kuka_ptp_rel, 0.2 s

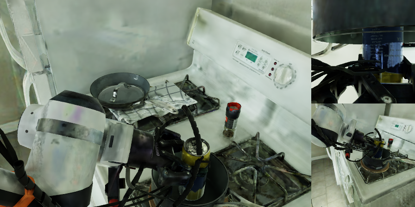R joints 21 -17 -26 -152 -126 141 137, 541 -105 157, 78 -51 -37, 55 83 1, 57. Camera 216 -362 594, 51 63 -58, 78 -63 0

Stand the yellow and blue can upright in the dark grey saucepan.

PTP_REL {A1 0.40, A2 -0.08, A3 -0.40, A4 -0.09, A5 -0.17, A6 -0.22, A7 -0.05}
GRIP(16.9)
